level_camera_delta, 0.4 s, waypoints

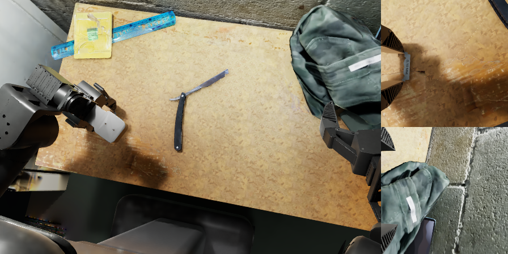R 207 630 149, -5 56 83, 100 -1 6, 94. L -316 827 171, -1 100 -1, -61 -1 -79, 41. Camera 855, -12 98 16, 99 13 0

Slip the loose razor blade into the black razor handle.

L610495497493472488494
